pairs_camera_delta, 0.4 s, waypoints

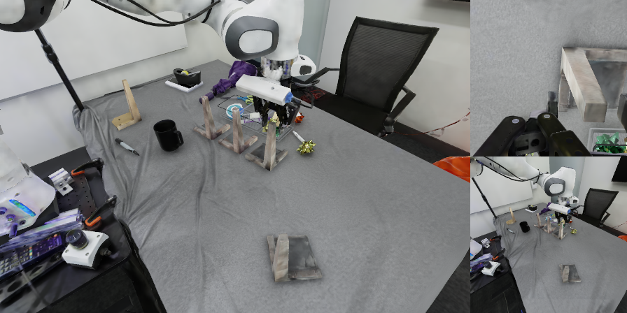R 114 -91 725, 3 72 69, -76 -43 48, 55. Camera 611, -6 -73 -68

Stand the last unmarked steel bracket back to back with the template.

position x=-33 y=+16 z=-116 rotation rx=+0.8 ry=+10.3 rz=+9.5 grip=+1
